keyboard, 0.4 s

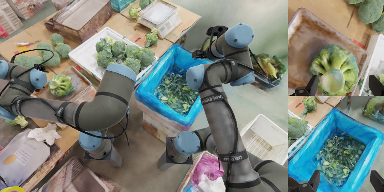R 313 616 559, 3 87 50, 100 -1 -4, 87. L -564 776 530, -2 88 47, 22 -45 86, 86. Camera 1051, 1 88 48, 100 -1 0

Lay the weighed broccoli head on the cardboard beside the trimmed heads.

L> d9 f11 s6
